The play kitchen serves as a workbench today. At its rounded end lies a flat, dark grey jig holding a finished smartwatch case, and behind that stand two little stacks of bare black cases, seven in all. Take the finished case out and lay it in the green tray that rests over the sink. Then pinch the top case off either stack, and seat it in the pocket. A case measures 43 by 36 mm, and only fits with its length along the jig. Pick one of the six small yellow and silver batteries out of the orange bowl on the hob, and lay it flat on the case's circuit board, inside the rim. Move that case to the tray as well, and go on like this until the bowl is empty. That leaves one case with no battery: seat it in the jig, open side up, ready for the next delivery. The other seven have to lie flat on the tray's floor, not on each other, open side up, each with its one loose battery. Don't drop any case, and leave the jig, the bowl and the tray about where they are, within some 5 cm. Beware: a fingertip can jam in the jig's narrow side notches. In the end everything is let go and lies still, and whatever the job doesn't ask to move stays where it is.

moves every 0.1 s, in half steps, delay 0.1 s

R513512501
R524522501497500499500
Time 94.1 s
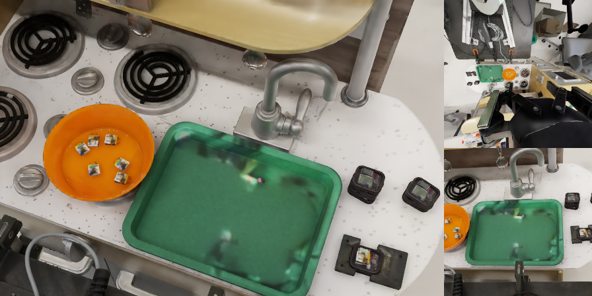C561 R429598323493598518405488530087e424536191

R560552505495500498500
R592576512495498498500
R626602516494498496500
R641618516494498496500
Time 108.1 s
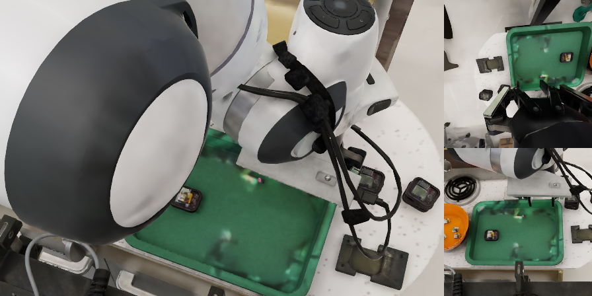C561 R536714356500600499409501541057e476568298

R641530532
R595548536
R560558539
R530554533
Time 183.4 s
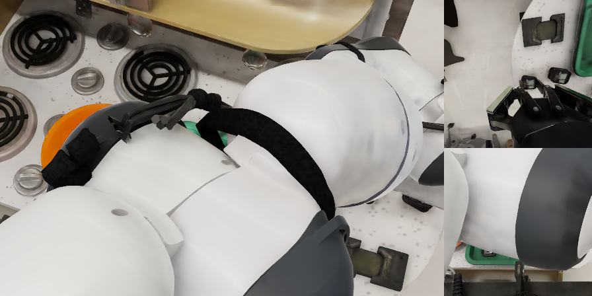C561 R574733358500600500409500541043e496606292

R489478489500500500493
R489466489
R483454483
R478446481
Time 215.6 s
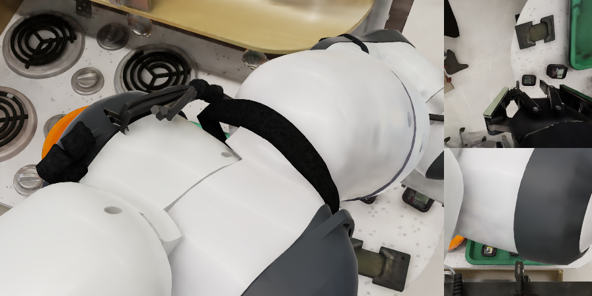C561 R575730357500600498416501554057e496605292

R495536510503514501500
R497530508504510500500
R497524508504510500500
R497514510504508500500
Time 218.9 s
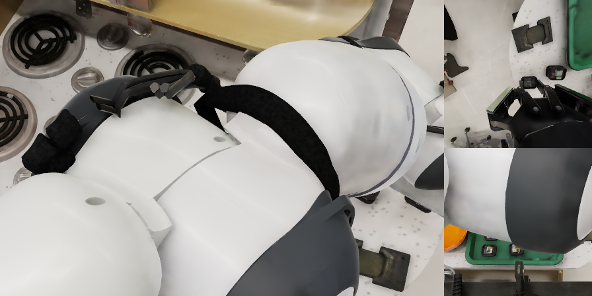C561 R571728351502600501413502550042e495592292

R364468374498452505490
R364486379496460506490
R393498410498472505490
R425500445499482503490
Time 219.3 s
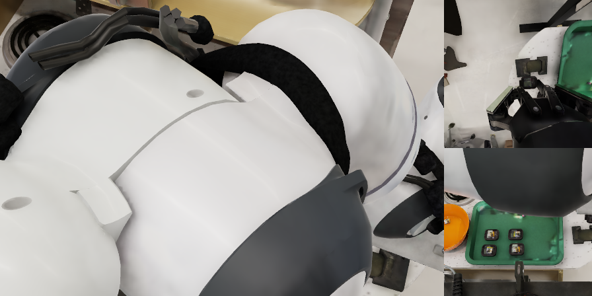C561 R558729336501600499407501536042e494580290

R454494475501486502490
R472488494503490501490
R483484500503490501490
R486482503503492501490
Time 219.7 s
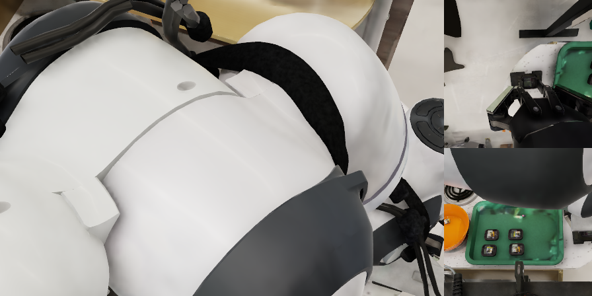C561 R554730333500600498406501534042e494578289

R488482502503492501490
R488484502503492501490
R488484502503492501490
R490486502503494501490
R491488499
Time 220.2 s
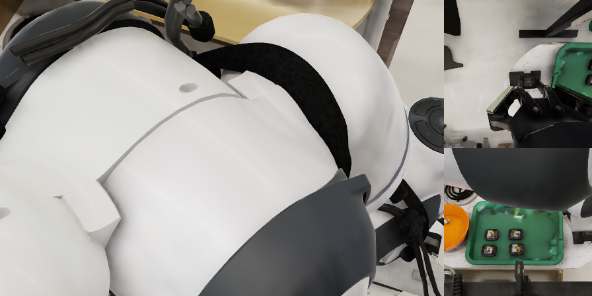C561 R552729334500600499405500532042e494576288

R495494498
hold
hold
R501504502
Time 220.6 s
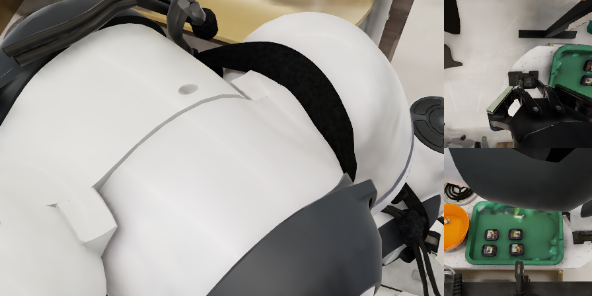C561 R552728333499600500405499531042e494575287

R503504501
R503504503
R503504503
R503504503
R503504503
R503504503
R503504503
R503504503
R503504503
R503504503
R503504503
R503504501
hold
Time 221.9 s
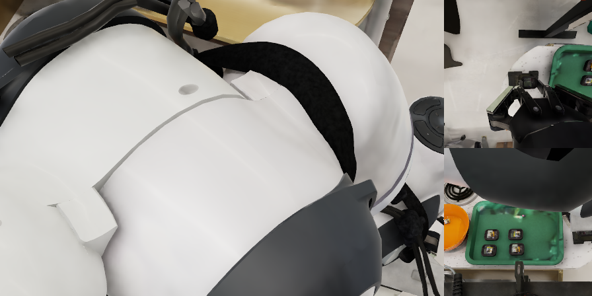C561 R552728333499600500405500531042e494575287

hold
hold
hold
hold
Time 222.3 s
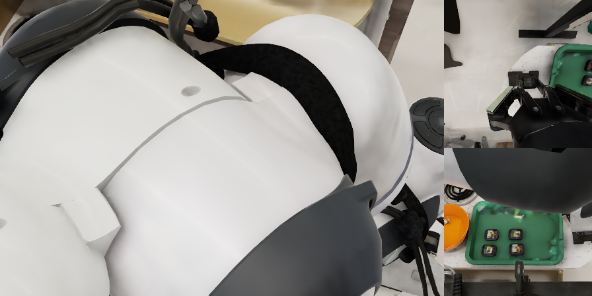C561 R552729334500600500405500531042e495577287

hold
R509506501
R516516502
R515524501
R510530498
R505528496
R500522496
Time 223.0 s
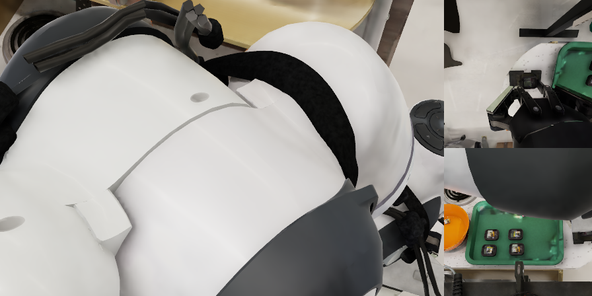C561 R553732334500600500405500531042e495579288

R500516496
R499510496
R500506496
R501504497
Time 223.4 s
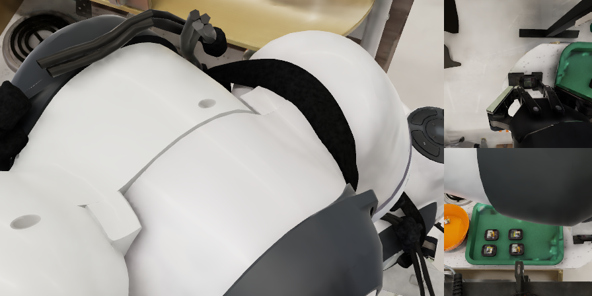C561 R553734334499600499405500531042e496580288

R501504497
R501504497
R501504497
R501504497
R501504497
R501502497
R497498493
R494492490
R492492490
R492490490
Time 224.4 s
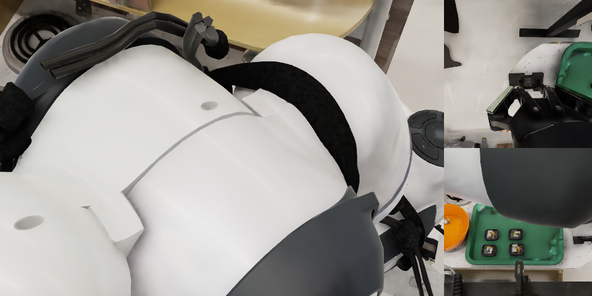C561 R553734333500600500405500531042e496581288

R496492495
R499496498
R497498499
R498500501
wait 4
R500498500500500500514
R500498500500500500510
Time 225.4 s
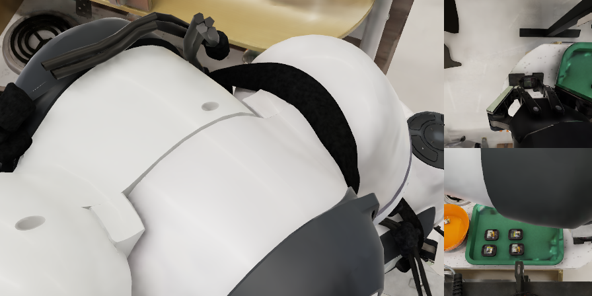C561 R553735333500600500405500531042e496581288

R496494495500500500510
R491488493
R491476493
R491466493
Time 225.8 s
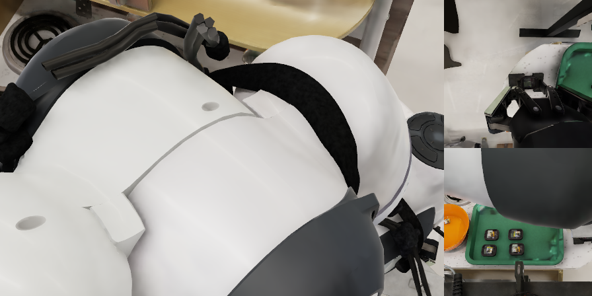C561 R553735333500600500405500531052e496580288

R489450494
R484434493
R451418506
R418408516499502503500
R368418536497510503489
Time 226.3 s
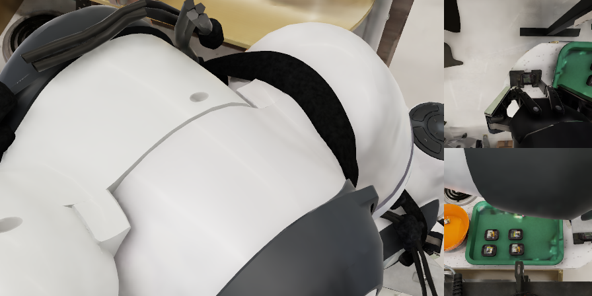C561 R552728335501600501405501531052e493575289

R331430550497518503489
R309444556499528503491
R305454556498534501500
R312458551499540498500
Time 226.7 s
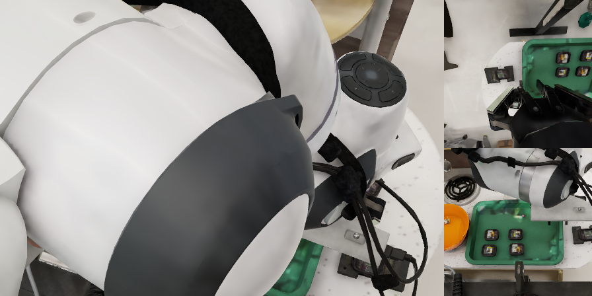C561 R528722347499600500408499540041e482567294

R320458545497542499500
R327456545499542498500
R331456546499542498500
R334456547499542498500
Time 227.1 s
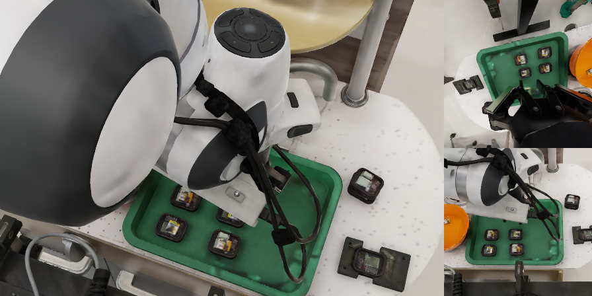C561 R500720358499600500418499557041e466563300

R336458548499542498500
R334458549499542498500
R334460549499540498500
R339464545498534501500
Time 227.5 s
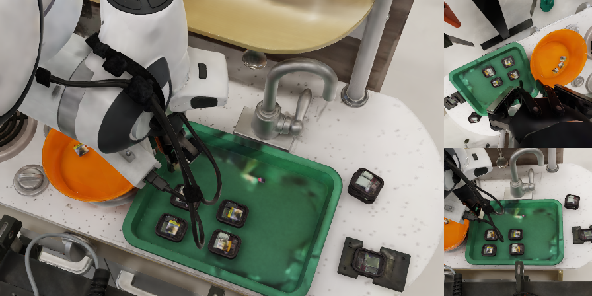C561 R472716370501600501431500573041e448560304

R346470544496526501500
R379496536496518501500
R408520529496512501500
R452536514496508501500
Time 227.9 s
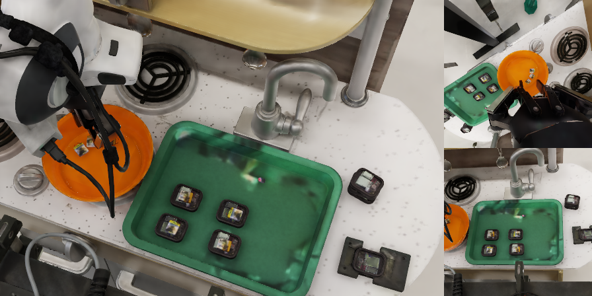C561 R452716376500600502437499577041e437562306

R482546503496506501500
R497536499496506501500
R500522500
R500508504
